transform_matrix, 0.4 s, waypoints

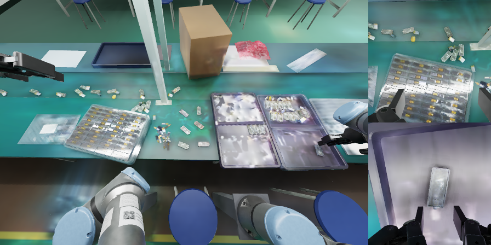R 308 -717 45, 0 0 -100, 6 100 0, 39. L 374 374 408, 48 2 -88, 1 -100 -2, 88. Camera 125 0 640, 45 1 -89, 1 -100 0
right matrix: -0.998 0.058 -0.001 0.308 0.058 0.998 0.000 -0.717 0.001 0.000 -1.000 0.045; gripper: 0.039
left matrix: 0.879 0.013 0.476 0.374 0.004 -1.000 0.021 0.374 0.476 -0.017 -0.879 0.408; gripper: 0.088

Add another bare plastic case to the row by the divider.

right matrix: -0.978 0.209 -0.001 0.307 0.209 0.978 0.001 -0.719 0.001 0.000 -1.000 0.023
